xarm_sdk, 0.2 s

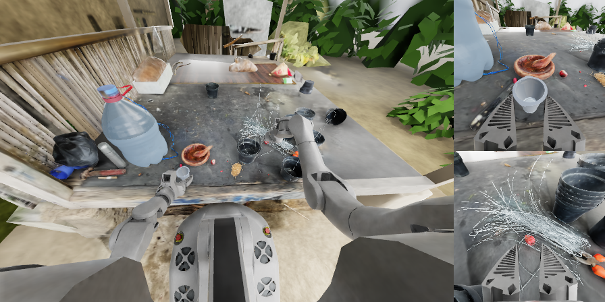R 666 -340 70, 56 -15 -82, -26 -97 0, 60. L 424 218 39, 78 -11 -61, -14 -99 1, 80. Base. Head -5 50. Camera 45 19 699, 65 -7 -76, -7 -100 3
right.set_servo_cartesian([665.8, -340.4, 69.8, -180.0, -35.3, -15.0])
right.set_gripper_position(427)
left.set_servo_cartesian([423.6, 217.6, 38.6, 179.4, -52.1, -7.3])
left.set_gripper_position(565)
base.move(0.0, 0.0, 0.0)
head.move(-4.6, 49.7)

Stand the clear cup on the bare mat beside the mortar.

right.set_servo_cartesian([670.8, -341.7, 67.2, -179.6, -35.0, -15.4])
left.set_servo_cartesian([425.5, 217.6, 38.6, 179.5, -52.0, -7.4])
left.set_gripper_position(563)
base.move(-0.1, -0.2, 0.0)
head.move(-4.6, 49.6)
